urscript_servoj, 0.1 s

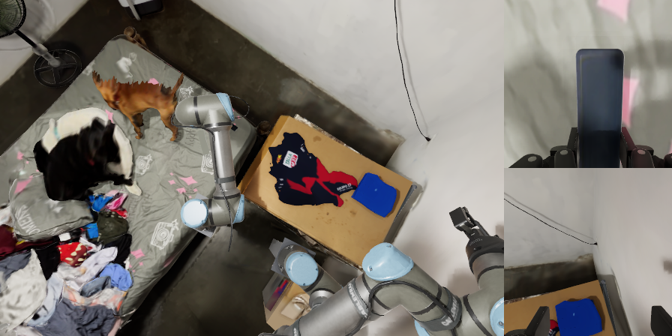R joints -107 -59 -87 -80 89 2, 310 -479 1013, 66 -24 -71, -34 -94 1, 88. L joints -57 -161 -91 -20 89 -46, 592 464 51, 0 -1 -100, 98 -19 0, 36. Camera 65 10 1635, 20 10 -98, 44 -90 0
servoj([-1.8688, -1.0332, -1.5193, -1.4030, 1.5494, 0.0329]) # right
rq_move(0) # right
servoj([-0.9889, -2.8101, -1.5864, -0.3512, 1.5620, -0.8051]) # left
rq_move(150) # left

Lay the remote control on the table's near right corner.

servoj([-0.9929, -2.6505, -1.7103, -0.3757, 1.5668, -0.7489]) # left
rq_move(255) # left
